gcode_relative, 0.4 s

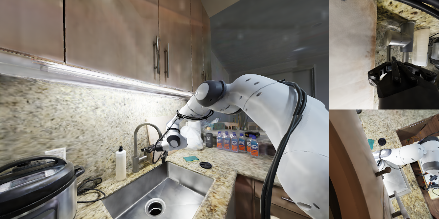R 804 -130 282, 79 57 -23, -58 81 0, 0. Camera 111 324 587, 70 -71 1, -71 -70 -2

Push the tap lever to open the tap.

G91 G1 X-1.6 Y-9.7 Z-0.7 A0.0 B0.0 C0.0 S0.4
